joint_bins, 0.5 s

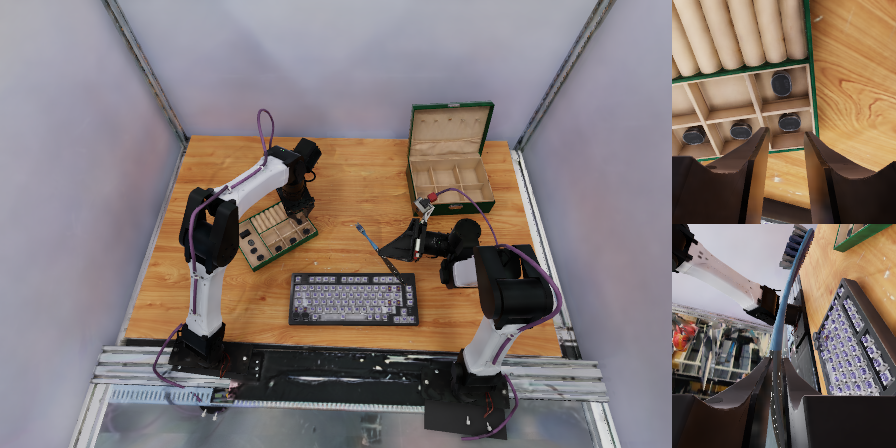R joints 8 104 32 77 -78 75, 266 -91 150, 7 100 2, 32 -1 -95, 9. L joints -23 120 100 -61 -11 -54, 395 149 68, 21 12 -97, 53 -85 1, 26. Camera -146 -47 954, 50 9 -86, 13 -99 -3

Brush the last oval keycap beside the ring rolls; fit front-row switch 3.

128 128 128 128 128 128 0 130 136 131 131 127 117 75
